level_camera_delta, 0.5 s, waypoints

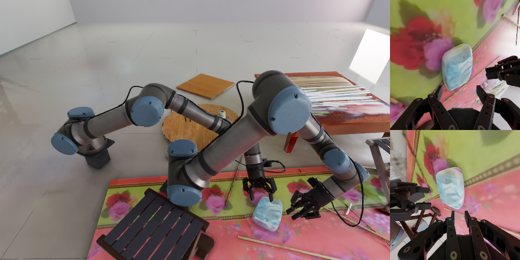R 407 825 507, -69 71 -14, 69 58 -44, 30. L 299 829 576, 22 79 -58, 72 -53 -45, 87. Camera 908, 0 60 80, 100 0 0

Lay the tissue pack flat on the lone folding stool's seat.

R503513504500498501471 L503518497500499500501
